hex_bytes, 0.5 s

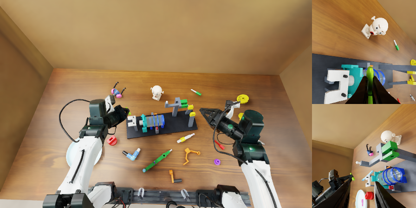R 198 606 299, -65 28 70, 43 90 3, 30. L -143 699 351, 45 60 66, 70 -70 15, 7. Camera 895, 0 87 49, 100 0 0

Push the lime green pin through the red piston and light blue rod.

6FC7289339366759B9AF5763A558B56887565EAFFF
